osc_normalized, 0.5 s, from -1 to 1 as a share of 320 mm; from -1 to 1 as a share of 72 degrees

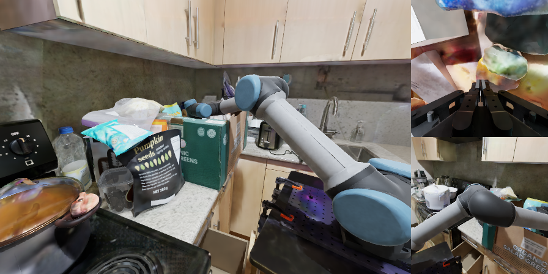R 764 -293 500, -21 -26 -94, 91 31 -28, 2. Camera 220 575 885, 50 -81 -31, -85 -53 1

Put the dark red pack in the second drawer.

[0.000, 0.002, -0.001, 0.000, 0.000, 0.000, 0.96]
